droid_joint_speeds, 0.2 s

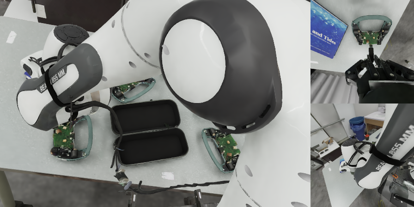R joints -6 27 36 -135 -4 164 -60, 447 315 129, -1 26 -97, -100 -1 0, 18. Camera 10 199 888, 52 -23 -82, -13 -97 18

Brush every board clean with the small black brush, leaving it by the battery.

[0.03, 0.02, -0.03, 0.02, -0.02, 0.01, 0.01, 1.00]
